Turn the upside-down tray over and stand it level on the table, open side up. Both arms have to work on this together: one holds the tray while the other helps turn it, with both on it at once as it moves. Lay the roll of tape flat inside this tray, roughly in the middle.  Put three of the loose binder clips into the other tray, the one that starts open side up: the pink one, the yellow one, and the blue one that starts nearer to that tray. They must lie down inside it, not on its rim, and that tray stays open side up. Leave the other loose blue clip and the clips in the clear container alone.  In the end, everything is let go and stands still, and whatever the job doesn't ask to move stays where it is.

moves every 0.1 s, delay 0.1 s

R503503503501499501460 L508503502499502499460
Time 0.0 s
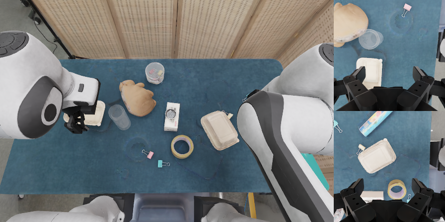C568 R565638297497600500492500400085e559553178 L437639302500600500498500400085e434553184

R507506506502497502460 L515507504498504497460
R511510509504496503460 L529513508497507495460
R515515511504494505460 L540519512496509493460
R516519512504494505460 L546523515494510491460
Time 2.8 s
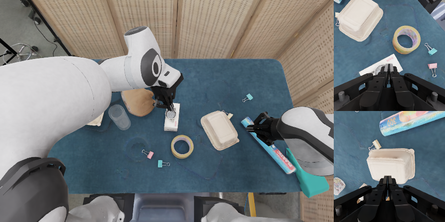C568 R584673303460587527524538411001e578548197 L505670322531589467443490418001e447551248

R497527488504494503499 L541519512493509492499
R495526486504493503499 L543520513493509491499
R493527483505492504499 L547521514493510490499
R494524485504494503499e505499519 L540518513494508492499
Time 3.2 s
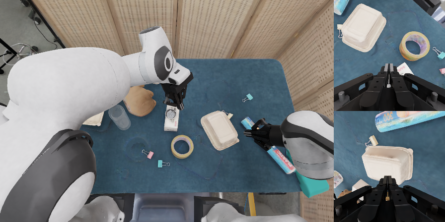C568 R583680299452583529528546416001e583549200 L517675325534585460434491425001e453557259

R493524484504494503499e504498519 L542520513494509492499
R492525482504493502499 L543520513493509491499
R490527479504492503499 L547521514493510490499
R491523482502494502499 L541518512494508491499
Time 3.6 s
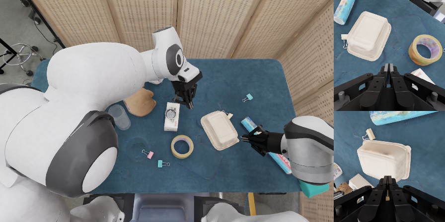C568 R581685295446578532530553421001e586550202 L528680329535581453427492432001e457565268

R492523483501494502499 L542520513494508491499
R492522485501495502499 L544520513493509491499
R492525484502494502499 L547521514493510490499
R493522485501495501499e498497533 L540518513494508491499
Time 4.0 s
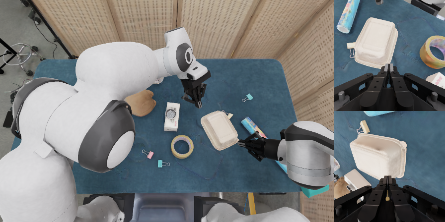C568 R579690291442575533531557424001e589550205 L538685332536577447421495438001e462575277

R495524487500495501499e497497540 L539524513494508492499
R497525489499496500499 L535527512494508493499
R498525491498496499499 L533528511495508493499
R501521495498497499499 L525530510496506495499
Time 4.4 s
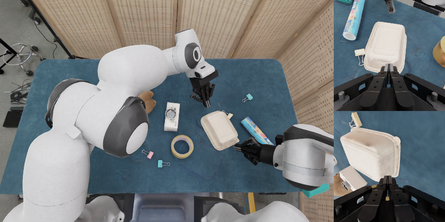C568 R576696287439572533532560427001e592551211 L549690335538572441417498444001e466587284

R503517499499498498499 L517529507498504496499
R503514501 L509526505498503498499
R502511501 L505521503499503498499
R499508502 L503516502499503499499
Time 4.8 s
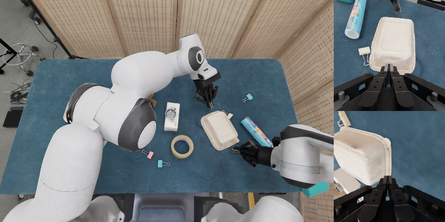C568 R577701286439574530534558426001e595553217 L554698336538569439416499446001e469598288

R498506504 L503512501499503499499
R497506505 L502511500
R497507505e516509502 L502512500
R497507505503499501499e518510502 L501513499
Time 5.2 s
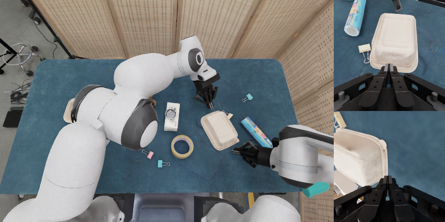C568 R578703285440575529534557425001e597553218 L554701337539568438415500447001e470601289

R497507505 L501514499
R497505506 L500512499
R496504506 L500509499
R496503506 L500507500
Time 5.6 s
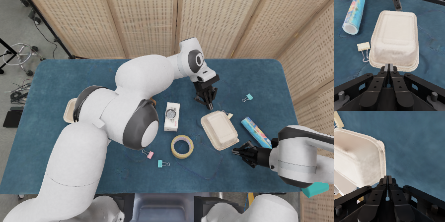C568 R577704285440574529535557426001e599554218 L554703337539568438415500447001e470603289

R497502505 L501505500
R497502505 L501505500
R498502505 L500505500
R498501505 L500505499
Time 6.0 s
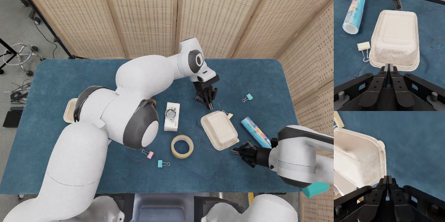C568 R577705285440574530535558426001e600555218 L554704337539568438415500447001e470603289

R498501504 L500504499
R499500503
hold
hold
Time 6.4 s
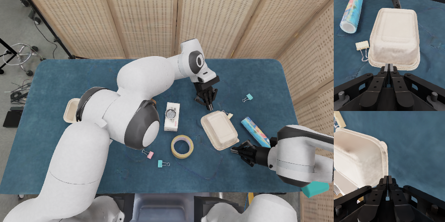C568 R577705287439573531534559427001e602556218 L555705337538568437414500449001e470605290

L499498500
L499498500
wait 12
R498500501 L499499496
R496500503 L499499493
R494500507 L501500489
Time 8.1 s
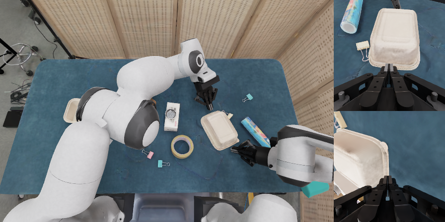C568 R577705287439573531534560427001e602557218 L555705337538568437414500449001e470605290

R492501510 L502501487
R491501512 L504501487
R491501515 L505502488
R492501515 L506504487
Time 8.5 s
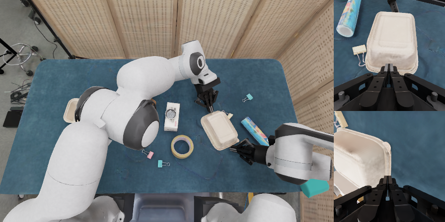C568 R575705288440574530536559427001e602557219 L555705333537567436414499450001e470603289

R493501516 L507506486
R493501515499502502499e511508506 L508508486
R492501515499503503499e512508506 L508508485
R492501515499503504499 L508508486
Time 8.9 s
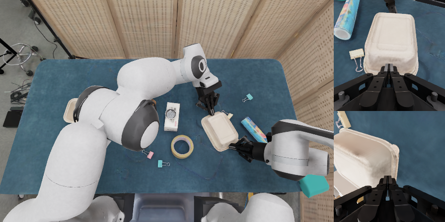C568 R575705291441575529538558428001e602557221 L556705330537567436414499449001e470601288

R491500516500502504499 L509509483
R491497517500502503499 L510509482
R491493518500502503499 L510509481
R491487518500502503499 L511508480
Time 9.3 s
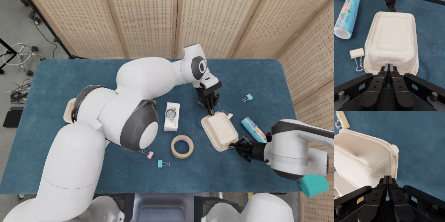C568 R575706291441575529537558427001e602556222 L556705330537569438414500449001e470600288

R490480519500501503499 L512508478
R490472518500501503499 L514507475
R489465516500501504499 L516506471
R487461512500500505499 L517505468
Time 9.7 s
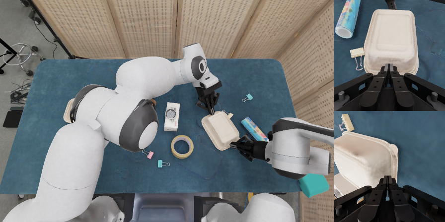C568 R576703292443576531537558427001e597554221 L556705331538570439415501448001e470599288

R486461509499499505499 L518505465
R484463509498499505499e468487477 L520504464497501499499
R483464510499500506499 L521503464497501499499
R482463513499499506499 L522501465497501499499
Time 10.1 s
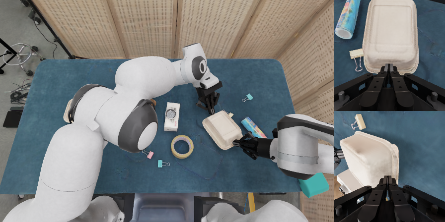C568 R576695293443577530537557426001e584548219 L556704331537570439415501448001e470597287

R482460517501500506499 L522499466496501499499
R480458521502500506499 L522498467496500499499
R478456524503500506499 L522497467496500499499
R476456525503500505499 L523495467496500499499
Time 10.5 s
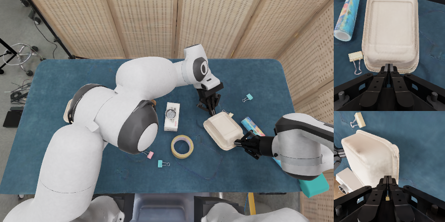C568 R576691292444579525538551423001e581547214 L557704329537571440414501448001e470596286

R475457526503500505499 L524493466496500499499
R474459526502500505499 L525492464495501499499
R474460526502500504499 L526491463495501499499
R473463528501499504499 L526491464494501499499
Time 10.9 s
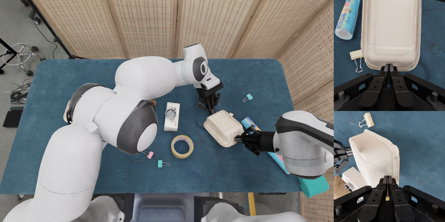C568 R575685295444579525537550422001e581547208 L556704330537572441415501448001e470595286

R472464531500499503499e499501488 L526490465494501498499
R472468530500498503499e498500494 L525491466493501498499
R473473527499498501499 L524491468493501498499
R474478526 L523492468492502498499
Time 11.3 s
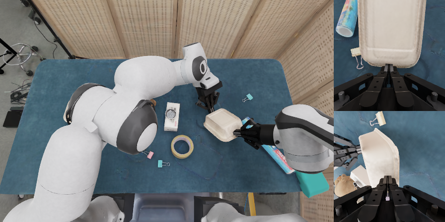C568 R572679301443578525536551422001e580548206 L555704332537573443415502447001e470595286

R475482525497499500499 L523493469492502498499
R475484525497499500499 L522494470492502498499
R475485526497499500499 L522495472492503498499
R476487526497499499499 L521495473492503497499
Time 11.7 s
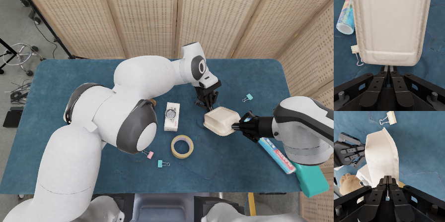C568 R569674306443578524536550422001e579547206 L554704333537573443416502447001e470595286

R477490525496499499499 L521496474491503497499
R479494522496499499499 L520500474491503497499
R482497520495499499499 L519503474491503497499
R486501517495500498499 L519504479492502497499
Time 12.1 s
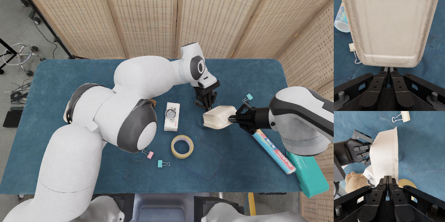C568 R564669312442578524537551422001e579547207 L553706333537573442415501447001e470597287

R489504515494500497499 L517506485494502497499
R494508511494500497499 L516503492495501497499
R497510507494500497499 L513502498496501497499
R499511504495501498499 L510500505496500497499
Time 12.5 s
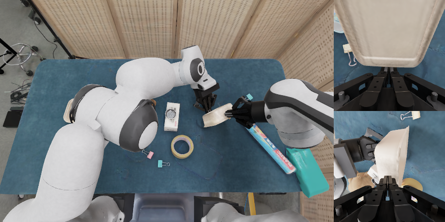C568 R561667316442578523537550422001e578547210 L553708331536571439414499448001e470599288

R500511503495501498499 L506500512497500497499
R501511503495501497499 L502498521498500498499
R500512503495501497499 L498497529
R499511506495501497499 L495492535
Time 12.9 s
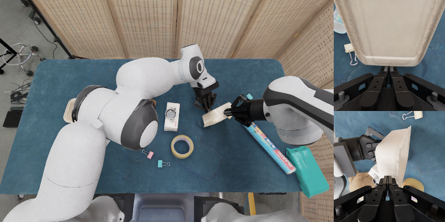C568 R560667317442578523537550422001e577547211 L553708332536569437414499449001e470601289

R498511510494501497499 L492489537
R496511514494501497499 L494480529
R495511517493501497499 L498471521
R495509520493501497499 L502469512
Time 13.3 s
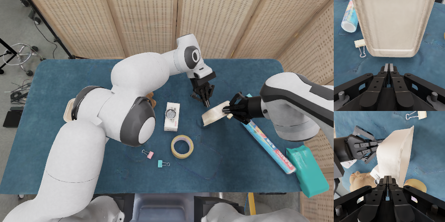C568 R559666320442579522537550422001e576546214 L550701341538568437414501450001e468604291

R495507522494501497499 L504468506
R498498521495501497499 L503477502
R501492518497501498499 L503487501
R504486515 L502496500
